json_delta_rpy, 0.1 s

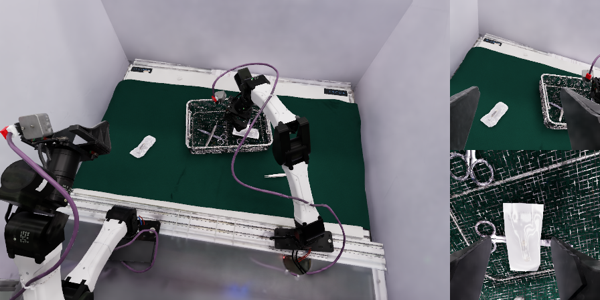R 446 -63 71, 5 39 -92, 99 -17 -2, 62. L 157 310 433, 100 7 3, 6 -97 23, 86. Camera -159 -41 932, 48 3 -88, 6 -100 0

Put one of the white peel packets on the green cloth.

{"right": {"position": {"x": -0.4, "y": -0.2, "z": -4.2}, "grip": 0.70}}
